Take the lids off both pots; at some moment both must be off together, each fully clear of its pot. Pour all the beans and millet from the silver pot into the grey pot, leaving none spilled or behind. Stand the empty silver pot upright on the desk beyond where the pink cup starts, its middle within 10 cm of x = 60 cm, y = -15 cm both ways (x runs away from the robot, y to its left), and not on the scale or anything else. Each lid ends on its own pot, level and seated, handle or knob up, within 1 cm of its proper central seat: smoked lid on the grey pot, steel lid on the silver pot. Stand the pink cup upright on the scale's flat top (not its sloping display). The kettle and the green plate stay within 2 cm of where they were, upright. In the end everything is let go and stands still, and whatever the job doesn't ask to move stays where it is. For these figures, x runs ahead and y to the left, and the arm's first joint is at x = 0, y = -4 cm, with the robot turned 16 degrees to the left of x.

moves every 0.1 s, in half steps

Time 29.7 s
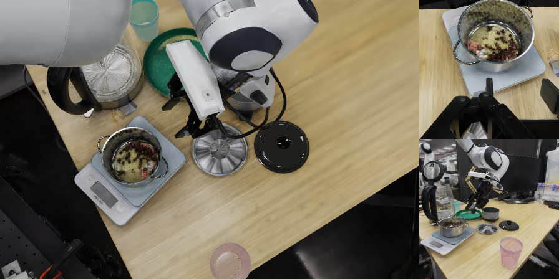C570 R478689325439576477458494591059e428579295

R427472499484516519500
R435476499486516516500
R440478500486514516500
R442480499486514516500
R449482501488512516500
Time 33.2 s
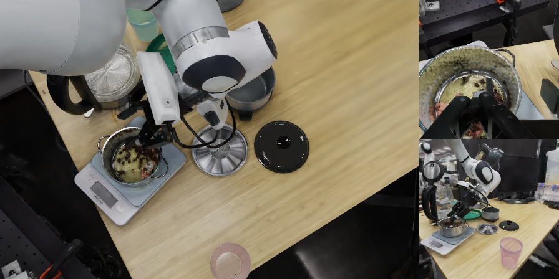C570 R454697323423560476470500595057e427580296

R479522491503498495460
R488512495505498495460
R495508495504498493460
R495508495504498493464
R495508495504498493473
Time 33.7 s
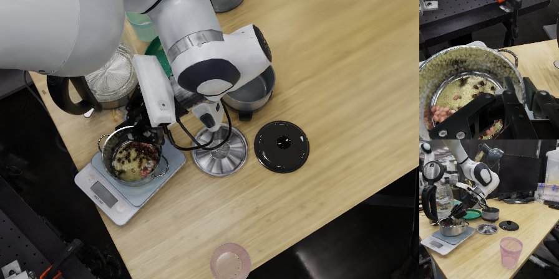C570 R453698323424560476470500595015e427580297

R494506493505498495483
R494504493503498495489
R495504495501498498489
R495504495502498499489
R497502495
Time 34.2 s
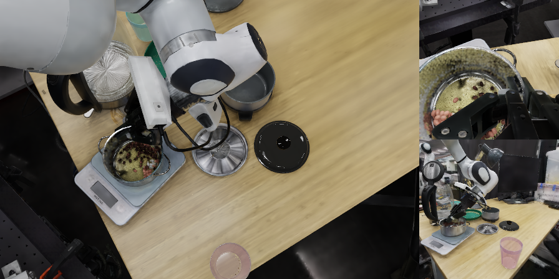C570 R452699323426563477469499595011e425578296

R497502497
R499502498
R499504498
R499480498
R499458498
R499438498
R500422500
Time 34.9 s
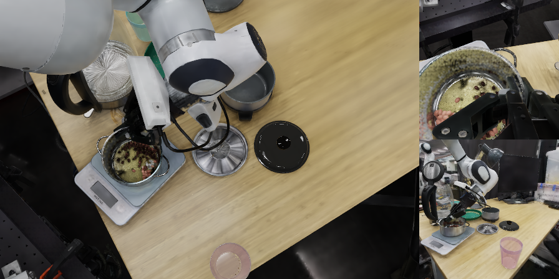C570 R452697322426563477469498595010e424576296

R500428500
R499442498
R499458496494500502492
R498468494495500503492
R498470494495500503492
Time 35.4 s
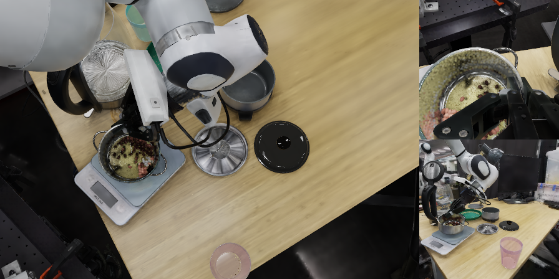C570 R452692323426563478469497595009e422573294

R501470496494500502492
R504472499
R506478500
R506486500
R508496498
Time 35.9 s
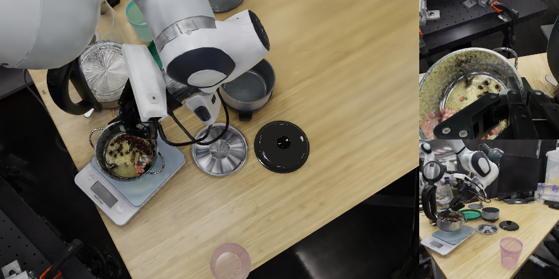C570 R451688323425562478470498595009e422572293

R506502498
R504506499
R502506499
R502506501
R502506501
R502506501
R502506501
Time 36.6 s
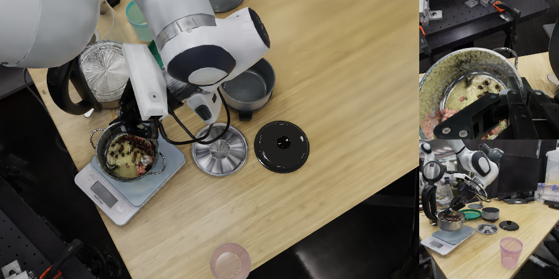C570 R452688322426563477469499595009e422572293

R502504501
hold
hold
hold
hold
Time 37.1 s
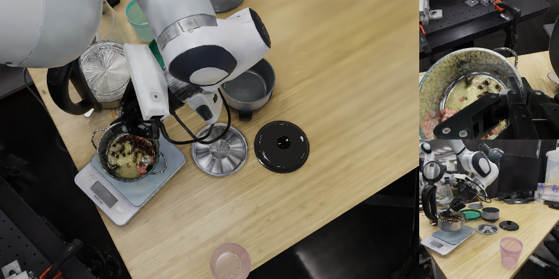C570 R452689322426562476469499595009e422573294

hold
R514488513503488495492
R530478527504476491492
R547466545506462484492
R557460557507454481492
R562462562509448479492
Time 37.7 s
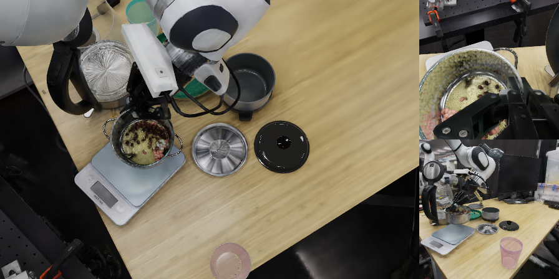C570 R459684328436569466454502589009e420573296

R567466563511448480492
R568474560514448482492
R569480558516448483492
R569488558520448482492
R570494562522448482492
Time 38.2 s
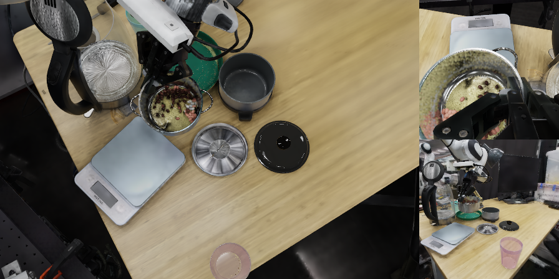C570 R470677339458579454429504571009e417574300

R572500566526448483492
R570504566528448482492
R568506567531448483492
R565508565533448485492
R562508562535448484492
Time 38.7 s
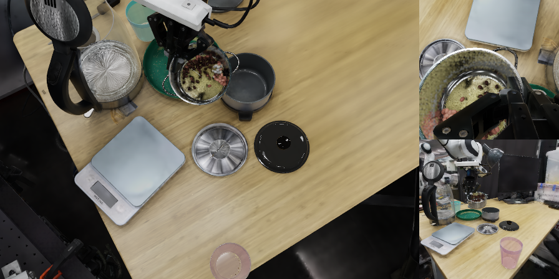C570 R482677350480589458412503548009e416574301

R560506561536448486492
R553506558538448486492
R548508553538450488492
R543510551539450490492
R539510545539452492492
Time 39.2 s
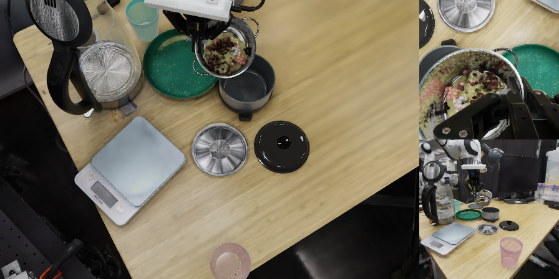C570 R494680362498597475403504522009e415573300

R526506528531462494492
R521506525529466494492
R515506525528470495492
R512506528528472495492
R506504523524476498492
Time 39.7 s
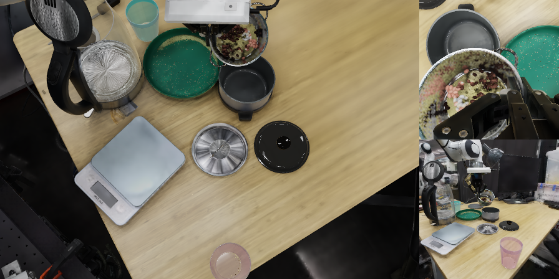C570 R500682367505599488400506505009e417572298

R503502520522478498492
R501500520522480498492
R501500520523482500492
R501500520523484500492
R501500518521484501492
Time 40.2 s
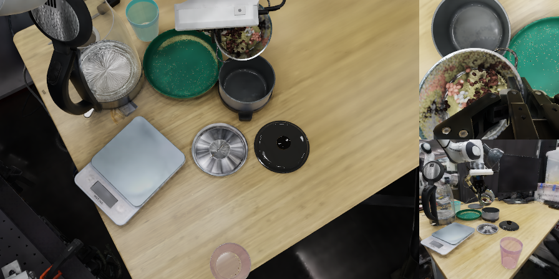C570 R502683370506600496400506496009e418572296

R500498515518486499492
R495498512516490498492
R492498510514492498492
R490496509512494499492
R489494507511494501492
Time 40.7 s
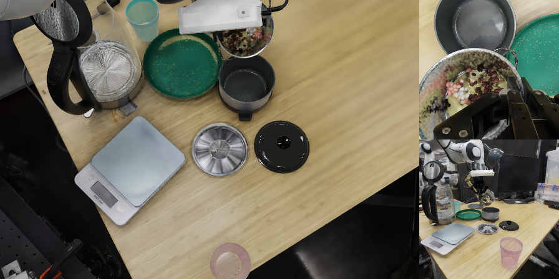C570 R503684371507600499400507493009e419571296

R491494506511494501492
R492494502508496500492
R494496500506498498492
R493498498
R496500499
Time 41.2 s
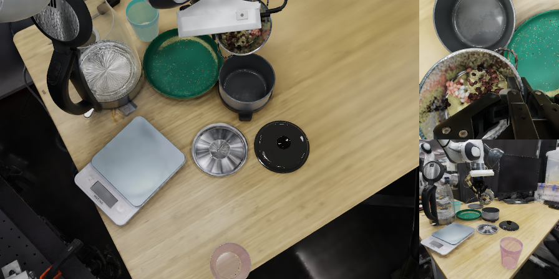C570 R502683371507600503401507492009e418570294

hold
hold
hold
hold
hold
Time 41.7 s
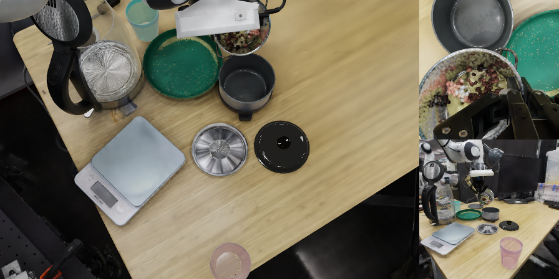C570 R502683371507600503401507492009e418569294

hold
hold
hold
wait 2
R506506498513502503492
R509508494526502503492
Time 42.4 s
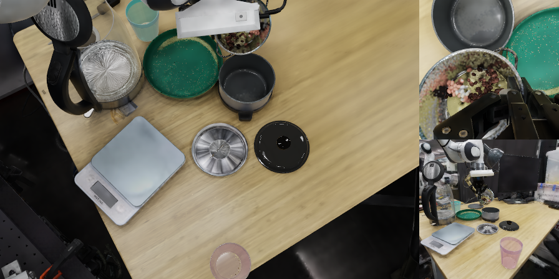C570 R502683372507600507401507492009e418569293

R508514483539502506492
R502514470544500509492
R496508462548500510492
R490502461550498509492
R486494462550498509492
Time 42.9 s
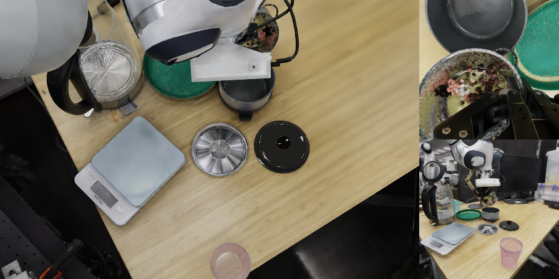C570 R506687369501593537400503496009e425568283

R484490463550498507492
R483490467547498506492
R484490471543498505492
R486492479538498504492
R488496487535496505492
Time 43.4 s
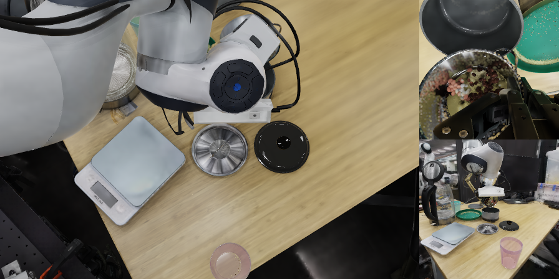C570 R506685362497578563400499497009e430567268

R490498492533496506492
R489500497533496506492
R487498497533496508492
R487496497536494509492
R487494497538494509492
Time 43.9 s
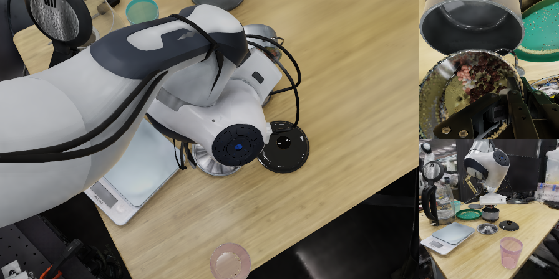C570 R506686359497565576400497498009e435570258

R489492497538494509492
R489492499538494509492
R489492499539494508492
R490490501539494508492
R492490502541494508492
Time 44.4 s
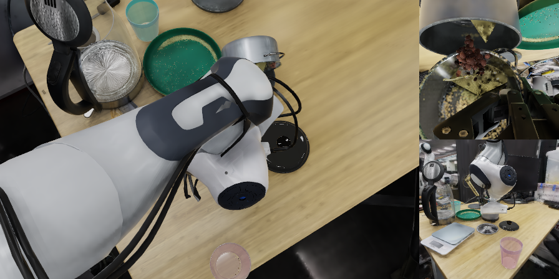C570 R506686356494548587400494496009e440575249

R495488503537494507492
R498488507535496505492
R499486513526496503492
R498484517519496503492
R497482519513496503492
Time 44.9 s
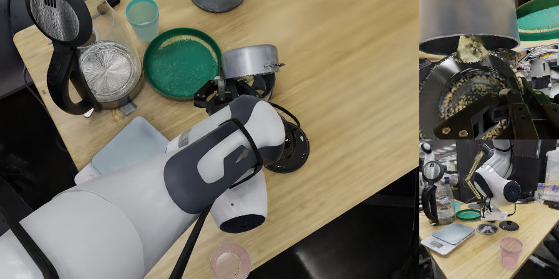C570 R506687354493537593400492496009e443580243

R497482519511496501492
R496482518509494502492
R496484516509496502492
R497490511506496500492
R498496507
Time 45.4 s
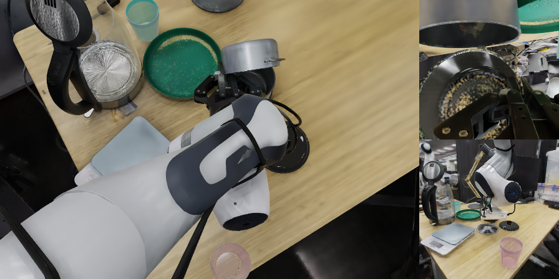C570 R506685356491533594401492494009e443581243

R497500505
hold
hold
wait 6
R499502502487500497492
R498500509476500496492
